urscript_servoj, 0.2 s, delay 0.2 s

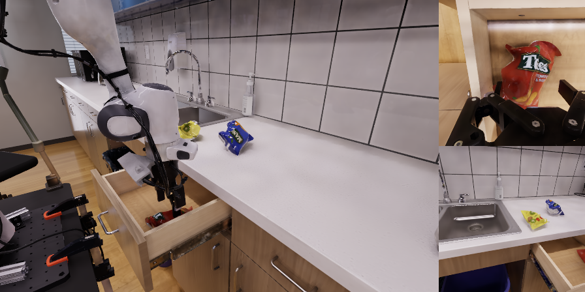R joints -1 21 -8 -150 17 170 -30, 408 -89 -83, 0 0 -100, -5 100 0, 87. Camera 193 -618 339, 55 74 -38, 80 -60 1
servoj([-0.0243, 0.3636, -0.1331, -2.6164, 0.2930, 2.9719, -0.5276])
rq_move(0)

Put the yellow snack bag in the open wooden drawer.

servoj([-0.0160, 0.3521, -0.1417, -2.6255, 0.2911, 2.9678, -0.5220])
